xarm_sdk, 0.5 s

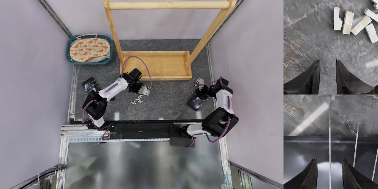R 299 -402 53, 26 42 -87, 84 -54 -1, 26. L 280 65 48, -14 -44 -89, -96 29 1, 17. Camera 47 10 1004, 21 2 -98, 9 -100 0
right.set_servo_cartesian([298.5, -401.6, 52.8, -179.1, -29.4, 56.6])
right.set_gripper_position(262)
left.set_servo_cartesian([280.0, 64.6, 48.0, 179.3, -27.3, -106.5])
left.set_gripper_position(171)

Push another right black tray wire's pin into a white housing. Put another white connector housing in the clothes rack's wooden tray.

right.set_gripper_position(274)
left.set_servo_cartesian([267.5, 60.2, 44.7, 178.6, -29.2, -108.3])
left.set_gripper_position(164)
